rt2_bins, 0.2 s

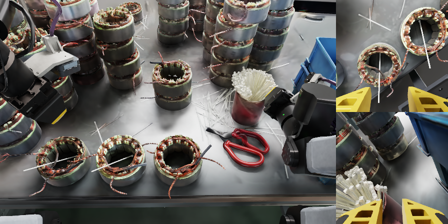R 341 -285 116, 95 -15 -27, -27 -82 -50, 15. L 215 231 213, 19 -16 -97, -62 -79 1, 34. Camera -93 -2 539, 67 1 -74, -1 -100 -2

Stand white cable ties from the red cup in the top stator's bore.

0 128 129 127 124 117 141 215 128 128 128 128 128 128 160
